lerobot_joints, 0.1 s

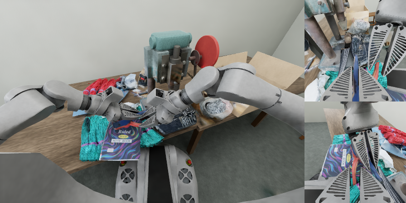R joints -50 -51 -49 -141 24 -60 38, 131 73 85, 15 65 -74, 98 -2 18, 27. L joints 97 58 -2 -134 -23 41 -47, 185 101 78, 36 -67 -65, -92 -37 -13, 16. Base. Camera -228 25 532, 75 0 -67, 0 -100 0
{"right_j1.pos": -49.8, "right_j2.pos": -51.4, "right_j3.pos": -49.3, "right_j4.pos": -141.2, "right_j5.pos": 24.2, "right_j6.pos": -60.2, "right_j7.pos": 38.2, "right_grip.pos": 23, "left_j1.pos": 96.9, "left_j2.pos": 57.5, "left_j3.pos": -2.2, "left_j4.pos": -133.6, "left_j5.pos": -23.0, "left_j6.pos": 40.9, "left_j7.pos": -46.7, "left_grip.pos": 13, "forward.pos": 0.0, "left.pos": 0.0, "turn_left.pos": 0.0}

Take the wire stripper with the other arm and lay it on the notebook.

{"right_j1.pos": -47.5, "right_j2.pos": -56.7, "right_j3.pos": -47.4, "right_j4.pos": -141.8, "right_j5.pos": 25.3, "right_j6.pos": -56.3, "right_j7.pos": 44.9, "right_grip.pos": 24, "left_j1.pos": 96.9, "left_j2.pos": 57.5, "left_j3.pos": -2.2, "left_j4.pos": -133.6, "left_j5.pos": -23.0, "left_j6.pos": 40.9, "left_j7.pos": -46.7, "left_grip.pos": 0, "forward.pos": 0.0, "left.pos": 0.0, "turn_left.pos": 0.0}
